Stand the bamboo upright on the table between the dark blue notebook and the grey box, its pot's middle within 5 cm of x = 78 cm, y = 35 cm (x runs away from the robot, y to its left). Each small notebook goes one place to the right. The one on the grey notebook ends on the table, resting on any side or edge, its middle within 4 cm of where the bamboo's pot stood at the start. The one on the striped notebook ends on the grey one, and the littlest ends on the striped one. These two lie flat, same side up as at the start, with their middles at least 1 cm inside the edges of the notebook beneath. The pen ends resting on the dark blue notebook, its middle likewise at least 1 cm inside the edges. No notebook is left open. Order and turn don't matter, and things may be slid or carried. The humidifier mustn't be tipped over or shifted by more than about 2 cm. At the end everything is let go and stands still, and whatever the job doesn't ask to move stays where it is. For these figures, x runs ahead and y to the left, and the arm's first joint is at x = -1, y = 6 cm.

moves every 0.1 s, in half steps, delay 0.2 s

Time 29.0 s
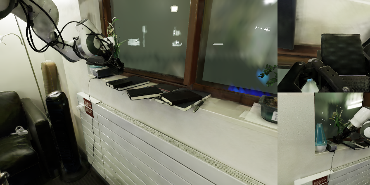C520 R466549491535577554416500554065e404476351

R501540498
R499542497
R498532495
R496522494
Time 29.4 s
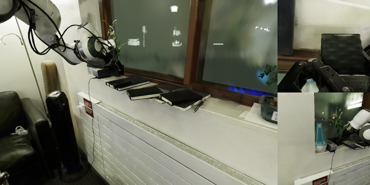C520 R466554491534577554416500554065e405478352

R496512494
R495504492
R495502492
R495502492
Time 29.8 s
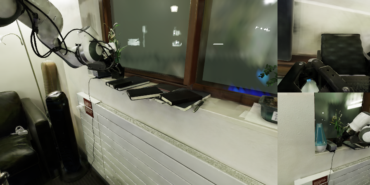C520 R467556492534577554415500553065e405479353

R495502492
R495502492
R495502492
R495502492
R495502490
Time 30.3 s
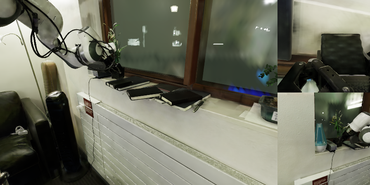C520 R467556492535576555416500553065e405479353

R495502490
R496502492
R498502495
R499502496
